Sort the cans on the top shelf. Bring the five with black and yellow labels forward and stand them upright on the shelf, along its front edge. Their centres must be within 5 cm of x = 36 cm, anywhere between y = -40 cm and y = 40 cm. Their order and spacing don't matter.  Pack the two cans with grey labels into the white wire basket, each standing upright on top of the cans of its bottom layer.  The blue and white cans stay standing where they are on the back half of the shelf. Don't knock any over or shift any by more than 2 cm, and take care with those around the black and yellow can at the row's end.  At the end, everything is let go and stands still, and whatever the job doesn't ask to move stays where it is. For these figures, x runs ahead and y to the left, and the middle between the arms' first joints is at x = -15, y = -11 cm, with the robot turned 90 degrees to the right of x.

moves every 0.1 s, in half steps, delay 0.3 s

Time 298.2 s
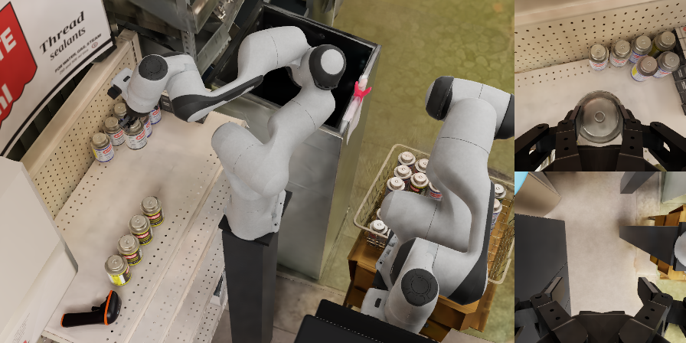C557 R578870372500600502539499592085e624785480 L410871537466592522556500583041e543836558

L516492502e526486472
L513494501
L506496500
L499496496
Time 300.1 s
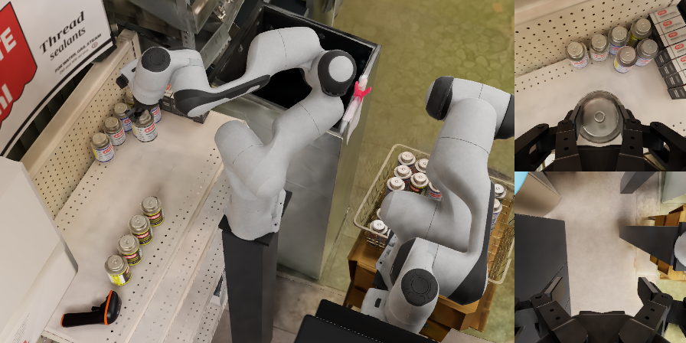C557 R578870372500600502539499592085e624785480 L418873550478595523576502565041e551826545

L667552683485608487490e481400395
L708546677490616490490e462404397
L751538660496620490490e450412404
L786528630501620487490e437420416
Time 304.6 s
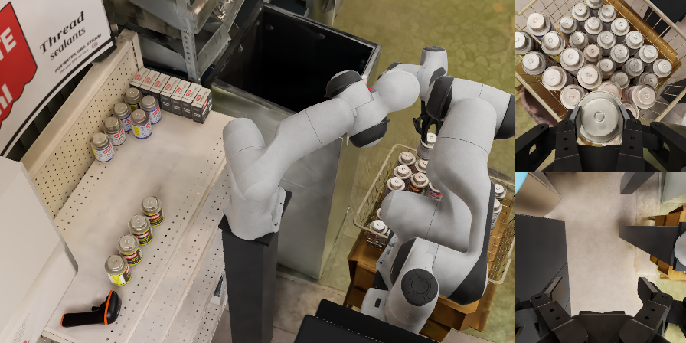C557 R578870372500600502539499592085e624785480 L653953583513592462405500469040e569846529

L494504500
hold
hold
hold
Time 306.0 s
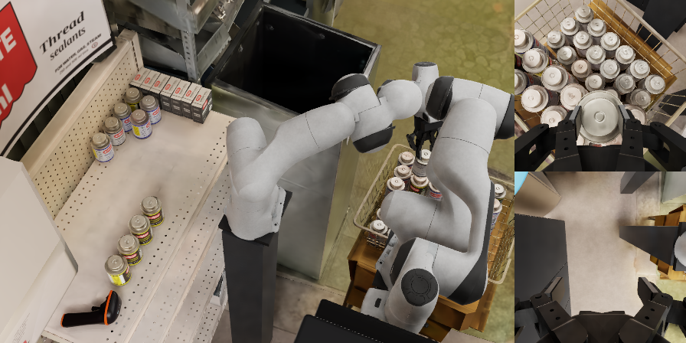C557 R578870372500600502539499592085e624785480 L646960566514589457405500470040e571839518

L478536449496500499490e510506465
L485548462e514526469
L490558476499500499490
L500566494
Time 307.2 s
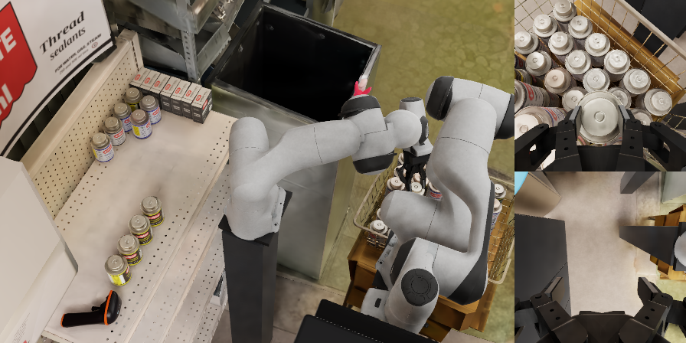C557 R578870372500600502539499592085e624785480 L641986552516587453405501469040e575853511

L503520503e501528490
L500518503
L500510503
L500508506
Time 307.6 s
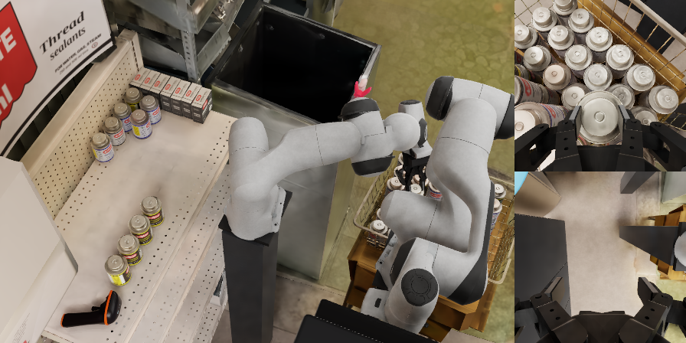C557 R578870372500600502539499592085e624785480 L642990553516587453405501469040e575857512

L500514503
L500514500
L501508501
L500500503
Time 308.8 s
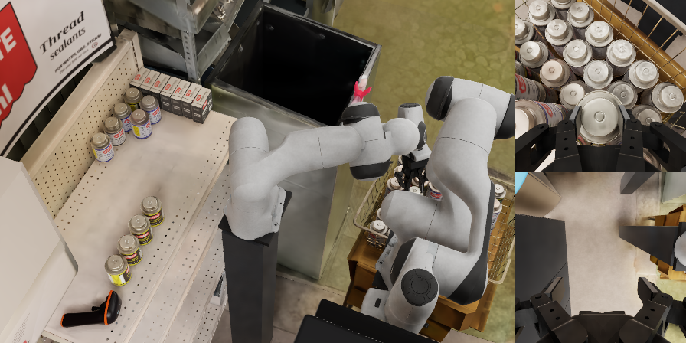C557 R578870372500600502539499592085e624785480 L643993553516587453405501469048e575861512

L497444506
L496406510500496500500
L493392510501494501500
L483394520501492501500
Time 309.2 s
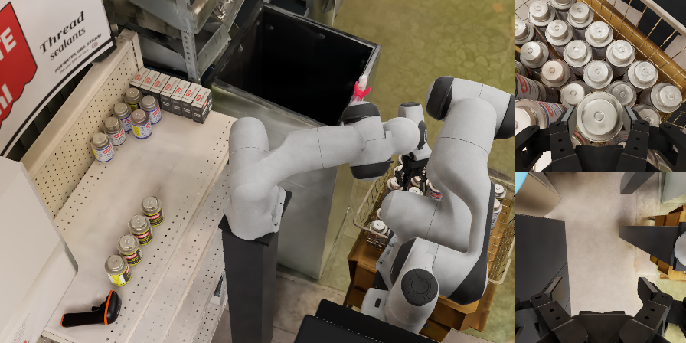C557 R578870372500600502539499592085e624785480 L643988554516587453405501469053e575856510

L476398530503490503500
L470404544501490504500
L469406548501490504500
L471406548501492501500
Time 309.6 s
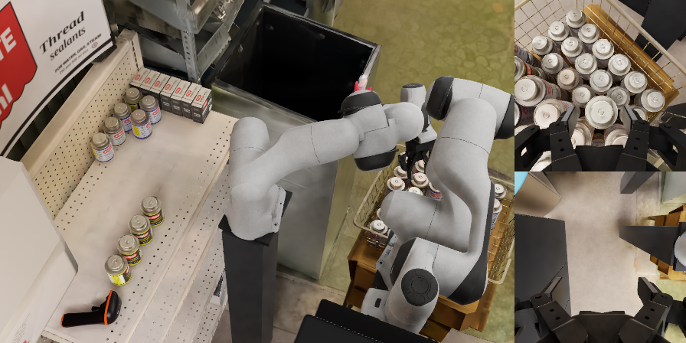C557 R578870372500600502539499592085e624785480 L641966558518588455407501463053e574840508

L469408548501490501500
L467408546503490503500
L469406548503490503500
L470406547503490503500
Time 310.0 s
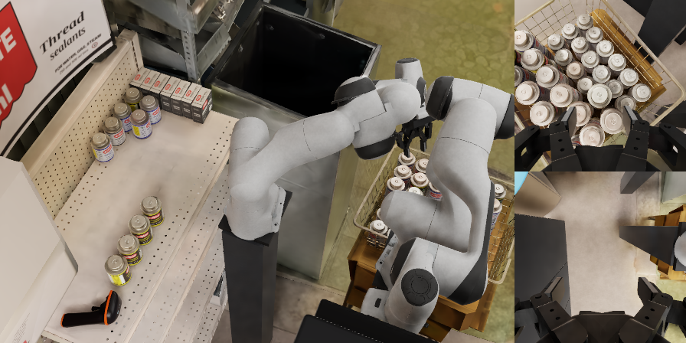C557 R578870372500600502539499592085e624785480 L635946569520588458410500456053e570828508

L469408551501490501500
L469410551501490501500
L469410551501490501500
L469408551503492503500
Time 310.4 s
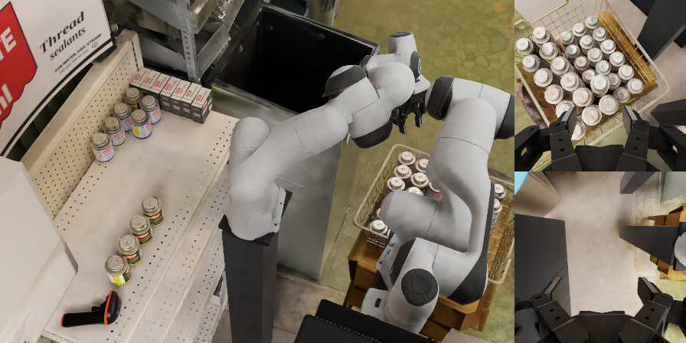C557 R578870372500600502539499592085e624785480 L628926580522589461414500450053e564817509

L470408552503492503500
L471408554503490503500
L470410552501490501500
L470408552501490501500
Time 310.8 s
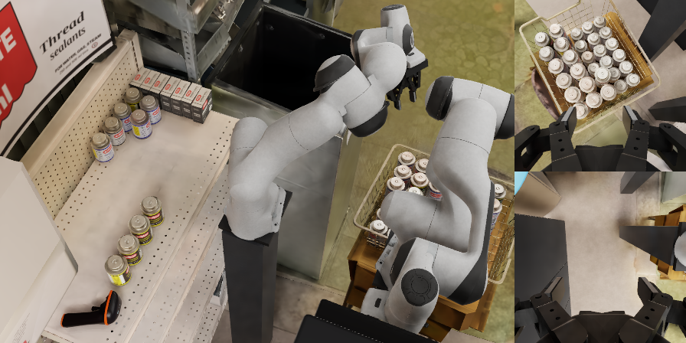C557 R578870372500600502539499592085e624785480 L622907591524590464417500444053e559810511

L470408552501490501500
L473414552503492503500
L474420548501492501500
L487456527
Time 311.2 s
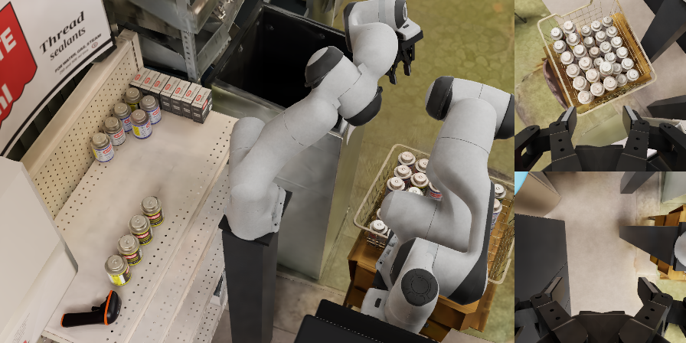C557 R578870372500600502539499592085e624785480 L616888602526591468422501437053e554805514

L497486506
L504510496
L504506499
hold
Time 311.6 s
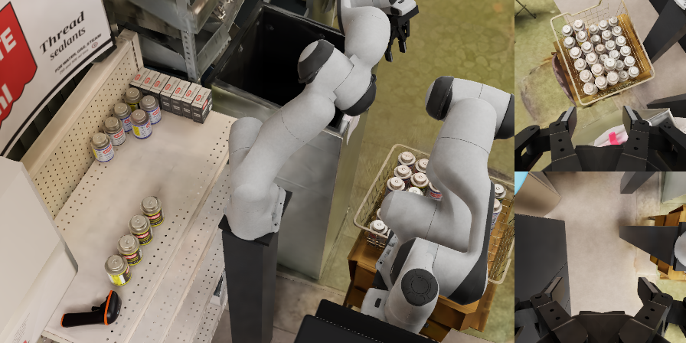C557 R578870372500600502539499592085e624785480 L612877608527591469424500434053e551803518

hold
hold
hold
hold
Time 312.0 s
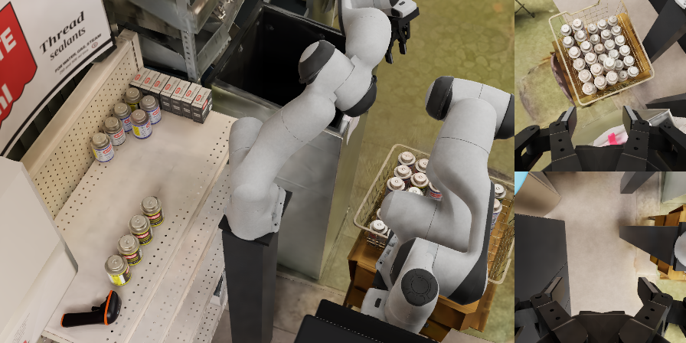C557 R578870372500600502539499592085e624785480 L612877608527591470424500434053e551804517

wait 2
L489504508500496503500e501502501
L453512529501484507500e501502501
L401522556501468513500e500500503
L347526573503452514500e497496500
L302522575504438516500e497494497
L266516568506426517500e497494491
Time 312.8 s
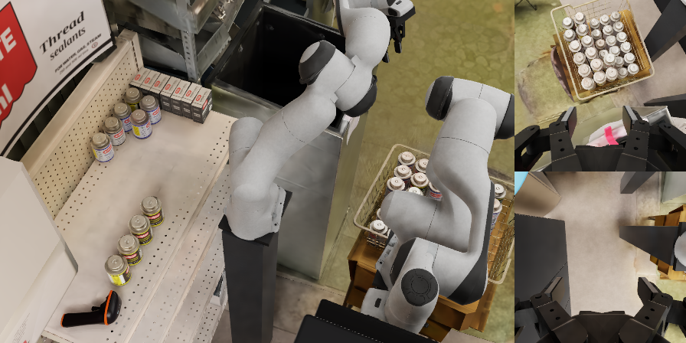C557 R578870372500600502539499592085e624785480 L598881616526593475437496422053e551803518

L237506549506418517500e499496490
L216494522508412514500e500496489
L206480487511408511500e502494482
L215472447513404507500e502492473
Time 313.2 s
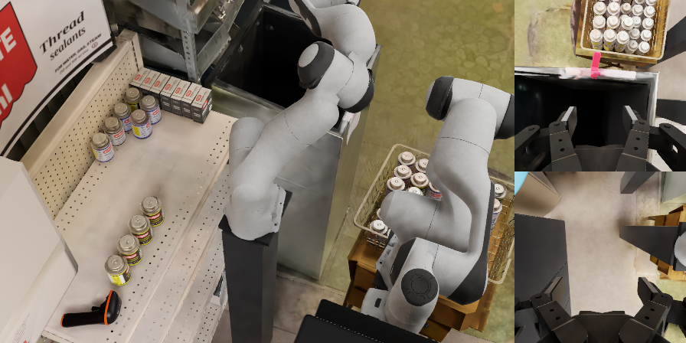C557 R578870372500600502539499592085e624785480 L555883629524597489482494402053e550802517

L235472414513404504500e503492472
L262476387514408500500e504494470
L296484367516414496500e504494467
L335492359517420492500e506496466
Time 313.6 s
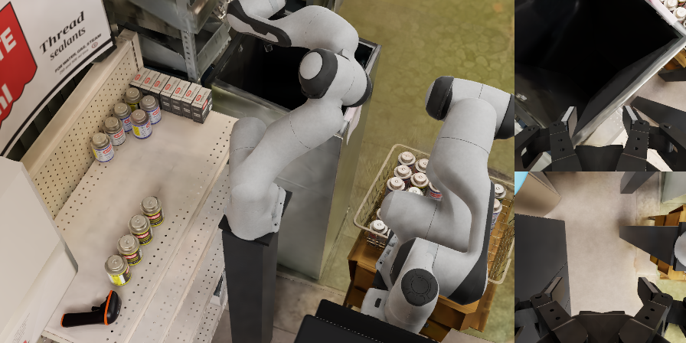C557 R578870372500600502539499592085e624785480 L493878621517598513551502414053e550801514

L373502364517428489500e506496466
L407510378514440489500e506498469
L437514399511452489500e503498475
L462512428509466492500e504500482
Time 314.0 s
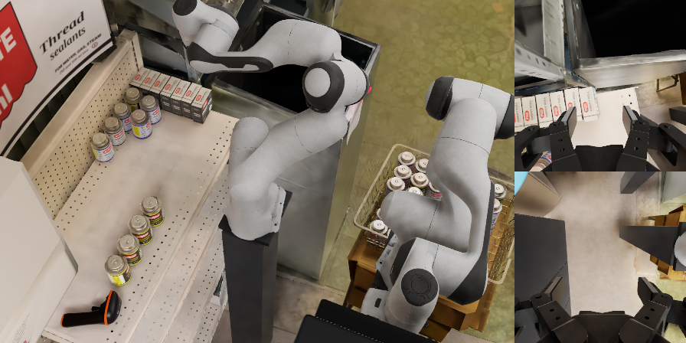C557 R578870372500600502539499592085e624785480 L455876593509594532592505460053e550800509

L483508460506482494500e504502487
L497502489501494499500e503502494
hold
hold
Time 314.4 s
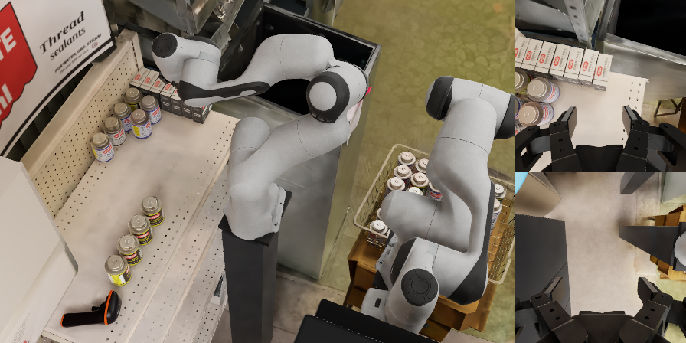C557 R578870372500600502539499592085e624785480 L446879576506591540599500486053e550799506

hold
hold
hold
L482512510500484500500
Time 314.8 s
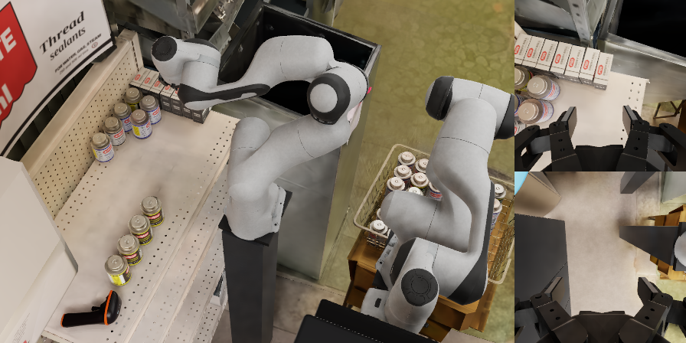C557 R578870372500600502539499592085e624785480 L446879576505592540599500486053e550799506

L463524522500470500500
L455534531500464500500
L455532534501466499500
L455530531500466500500
L456532529500464500500
L455532531500464500500
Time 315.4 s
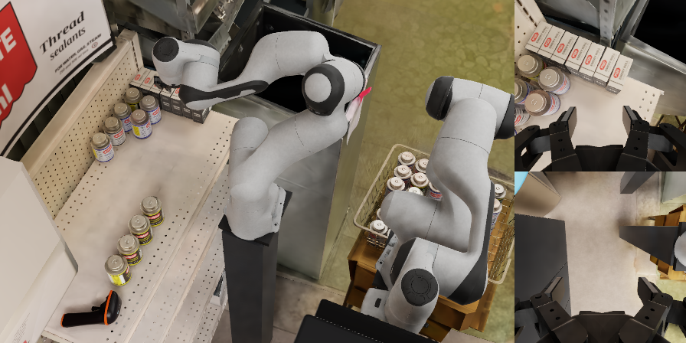C557 R578870372500600502539499592085e624785480 L438884581496592540599500510053e547798512

L456530532501466501500
L455532531500466500500
L455532531500464500500
L456532532500464500500
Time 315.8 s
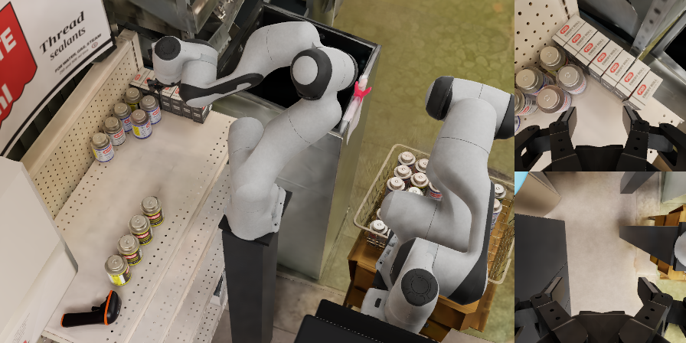C557 R578870372500600502539499592085e624785480 L429891587485592538593500536053e541796521

L456532532500466500500
L456532529500466500500
L453530529500464500500
L455530531500464500500
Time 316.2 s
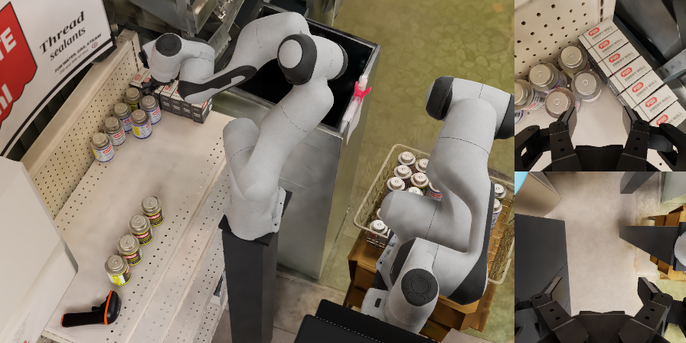C557 R578870372500600502539499592085e624785480 L420897592476592532581500559053e535797531

L455532531500466500500
L455532531500466500500
L453530529500464500500e491558565
L457528528499466501500
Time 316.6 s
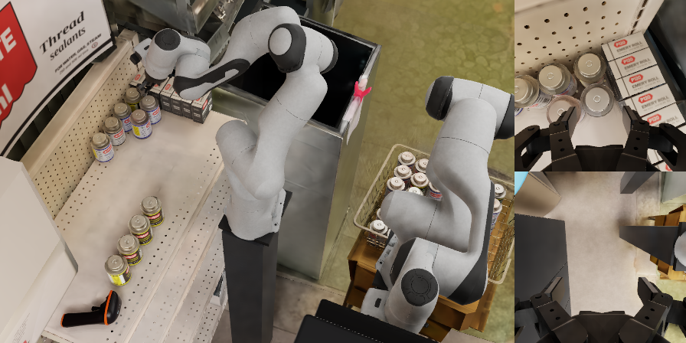C557 R578870372500600502539499592085e624785480 L411903598469592525563500578053e530803543

L466526525499472501500
L474520520500478500500
L479512515501490499500
L480510511
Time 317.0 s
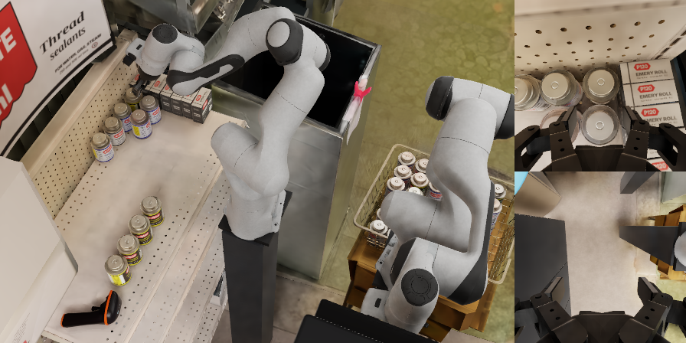C557 R578870372500600502539499592085e624785480 L403910603463591516542501591053e528813554

L483510511
L484508510
L487508510
L489508508
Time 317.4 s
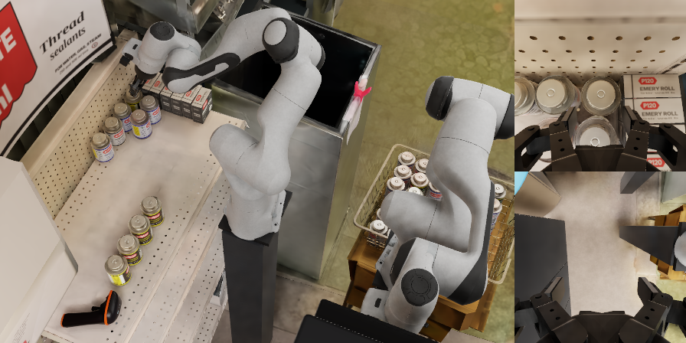C557 R578870372500600502539499592085e624785480 L399912605463592515538500592053e525817559

L489508508
L489504508
L493502504
L496500501
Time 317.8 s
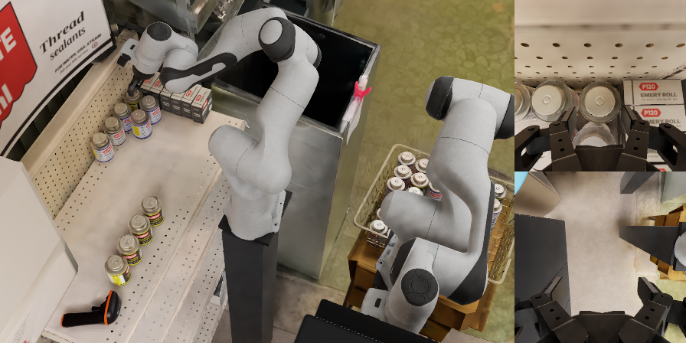C557 R578870372500600502539499592085e624785480 L397914607463592515538500592053e523818560

hold
hold
L494512503
L490522504
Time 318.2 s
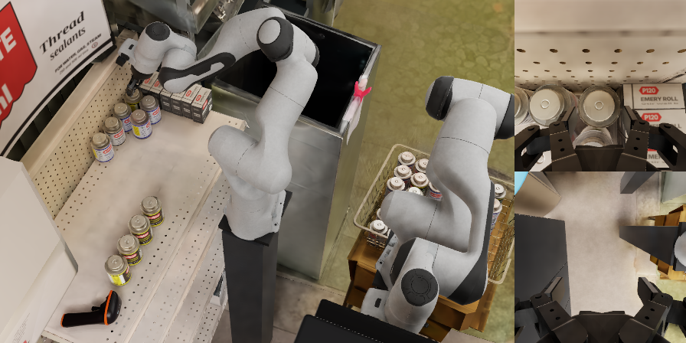C557 R578870372500600502539499592085e624785480 L396914607463592515538500592053e522819562

L487528504
L489520506
L493512504
L494510503
L494512503
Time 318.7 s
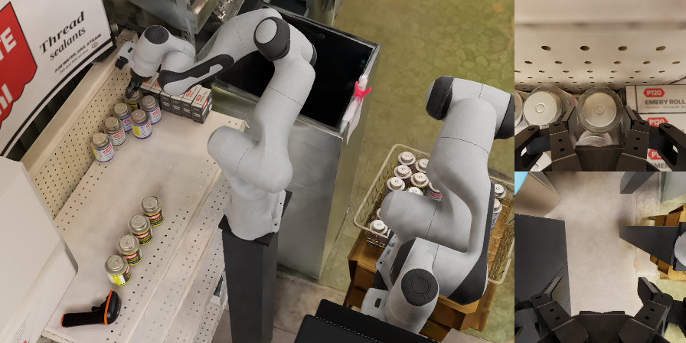C557 R578870372500600502539499592085e624785480 L395919608463592515538500592053e520821563

L493514504
L493512504
L494508503
hold
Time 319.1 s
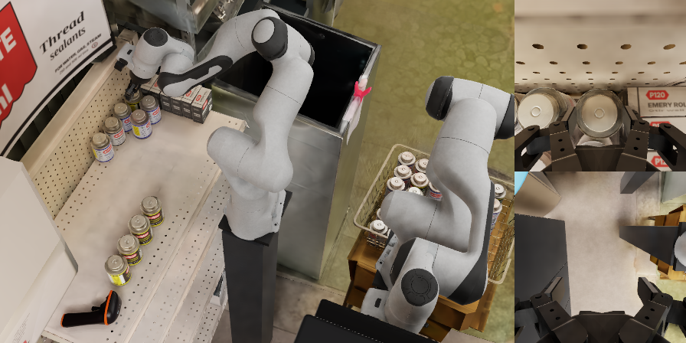C557 R578870372500600502539499592085e624785480 L394921608463592515538500592053e519822564

hold
hold
hold
L500498500500500500472
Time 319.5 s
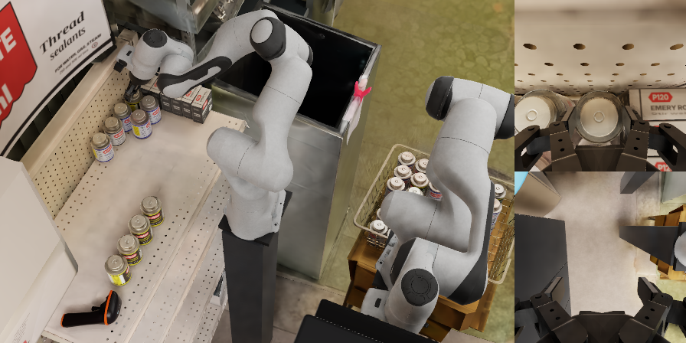C557 R578870372500600502539499592085e624785480 L393922609463592515538500592053e518823565

L500500500500500500472
L500500500500500500476
L500500500500500500485
L500502500500500500485
L500502500500500500485
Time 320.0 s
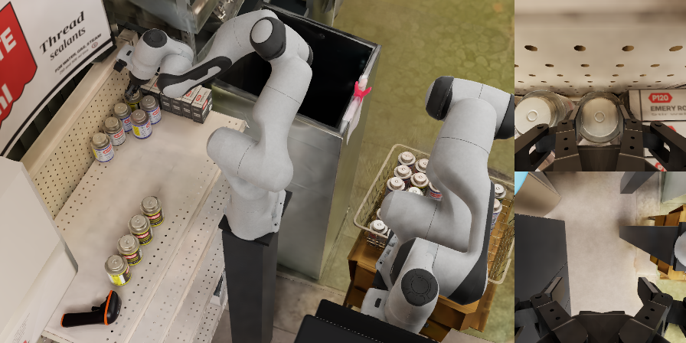C557 R578870372500600502539499592085e624785480 L393922609463591515538500592041e518823565

L500482500
L497464500
L496426501
L497404500
L501390499
L504390496
L520410486499494499490
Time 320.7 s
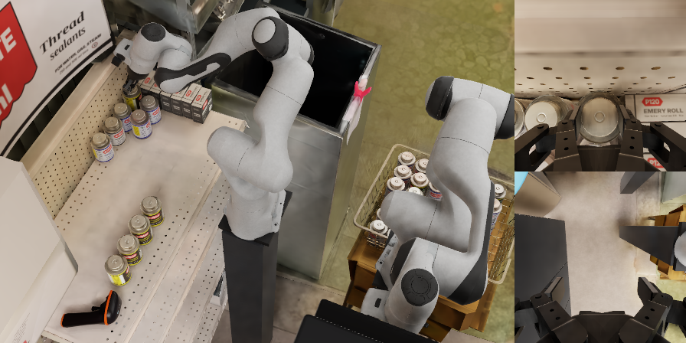C557 R578870372500600502539499592085e624785480 L392910609462591516539500592041e520819562

L535432476499488499490
L554464466499484501490e568506469
L560476464500484503490e575516468
L561490462499486501490
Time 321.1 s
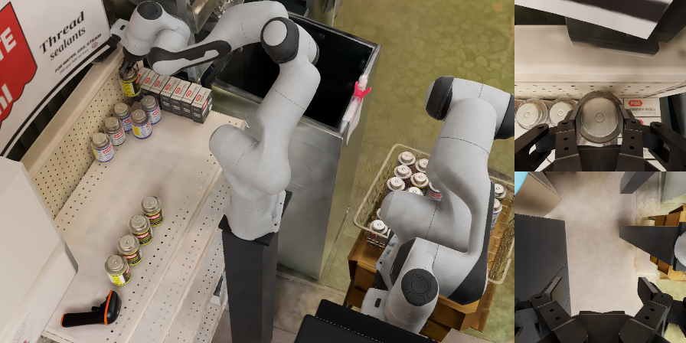C557 R578870372500600502539499592085e624785480 L395893607463592514535500594041e527814556

L558492462500486500490
L555496462500486500490
L557500461499484501490
L558508462499484501490
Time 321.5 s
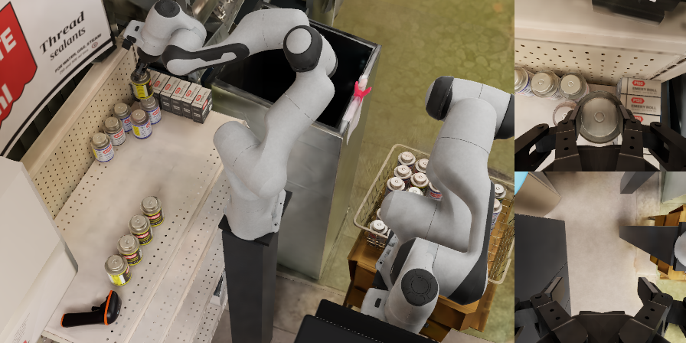C557 R578870372500600502539499592085e624785480 L407891601461592510525500597041e540817549

L555512465500486503490
L551520466501486501490
L550526468501486501490
L547532471500486500490
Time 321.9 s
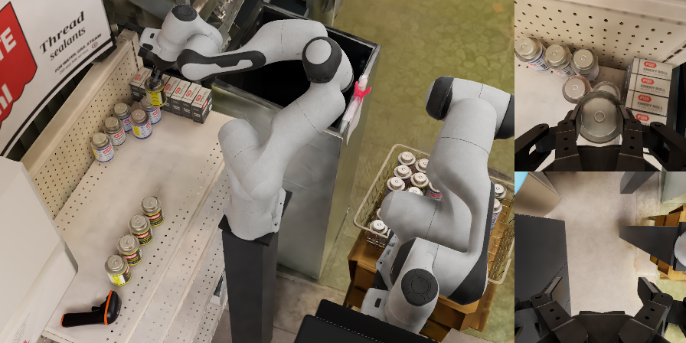C557 R578870372500600502539499592085e624785480 L419893594460592505515501599041e551821542

L545536472500484500490
L541542473500484500490
L538542473500486503490
L540542475500486503490
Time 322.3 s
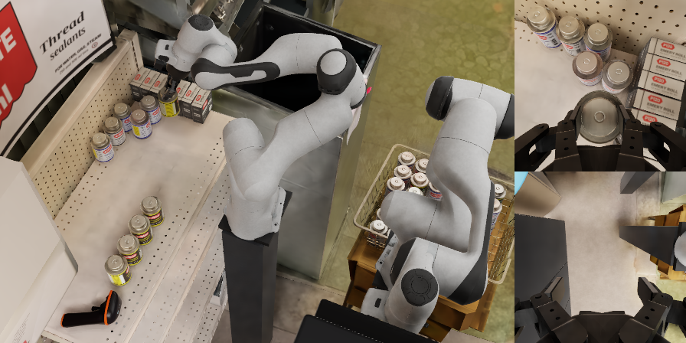C557 R578870372500600502539499592085e624785480 L430900587460592501504501600041e559826534

L541540473501486501490
L545536472501486501490
L543532472501486501490e530528453
L527516482500492503490
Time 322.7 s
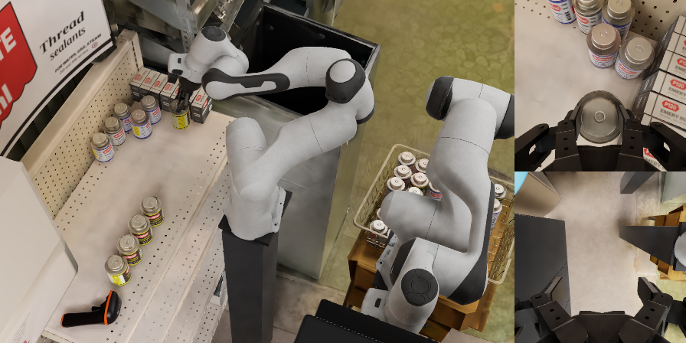C557 R578870372500600502539499592085e624785480 L438910582460592497494501600041e565831528

L524512485
L520510486
L526512483
L521508487
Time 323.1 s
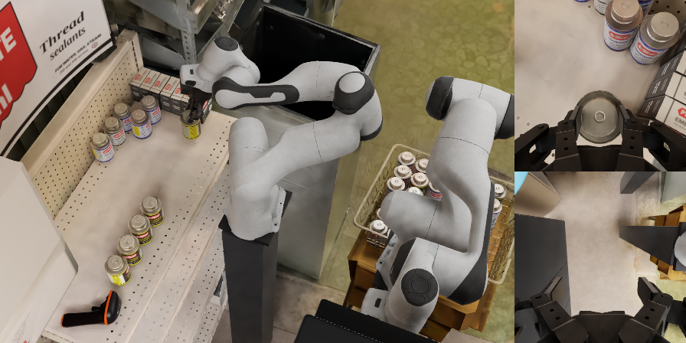C557 R578870372500600502539499592085e624785480 L445915578460591495488501599041e570835520

L510508493
L503510494
L501512496
L503510497
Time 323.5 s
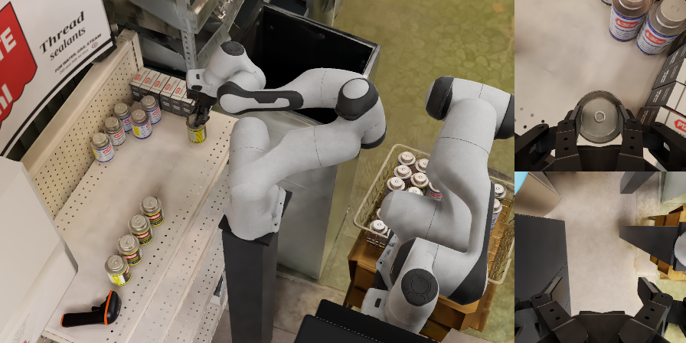C557 R578870372500600502539499592085e624785480 L450918575460592495488501599041e571836515

L501504499
L501506499
L499508499e503510500
L499508499e503512503
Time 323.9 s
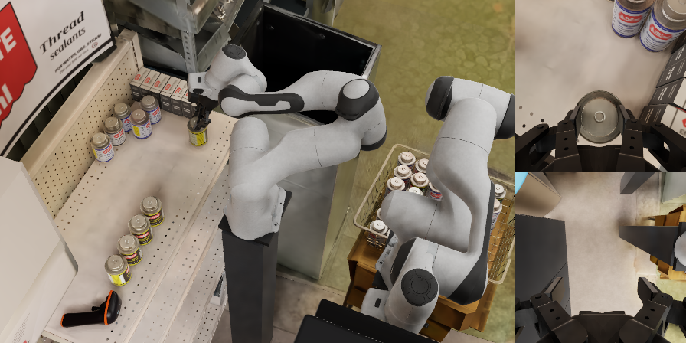C557 R578870372500600502539499592085e624785480 L450920575460592494488501599041e572837515

L496502499
hold
hold
hold
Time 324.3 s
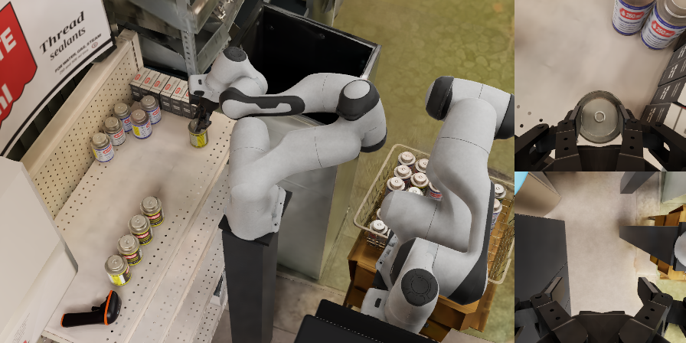C557 R578870372500600502539499592085e624785480 L450922575460591495488500599041e572838515

hold
L500496500500498500514
L500496500500498500512
L500498500500498500512
hold
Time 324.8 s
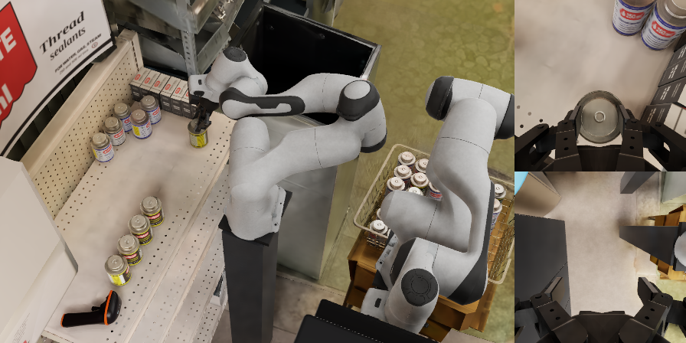C557 R578870372500600502539499592085e624785480 L450922575460591495487500599041e572838515

L493472499
L483440500
L458444500499508499500
L442474498499514499500
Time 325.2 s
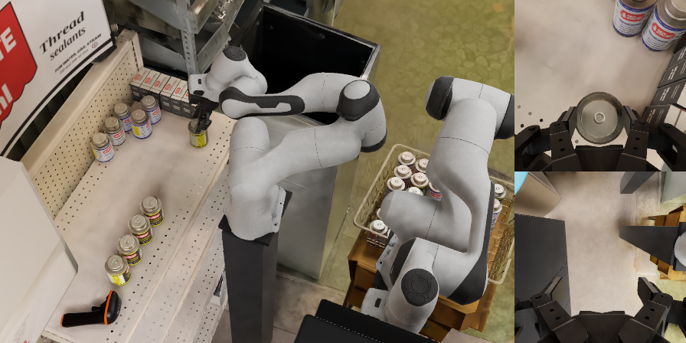C557 R578870372500600502539499592085e624785480 L450920575459591494487500599053e571837516

L425500498500516500500
L424502502501518499500
L429504505501518499500
L429504502500518500500e456488575
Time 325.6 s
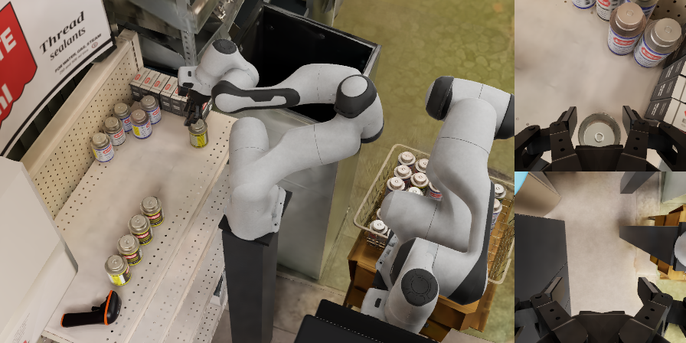C557 R578870372500600502539499592085e624785480 L439912574459591497495501600053e568834523

L428504504500518500500e452492573
L426504502501518499500
L426504502503518500500
L426504502503518500500
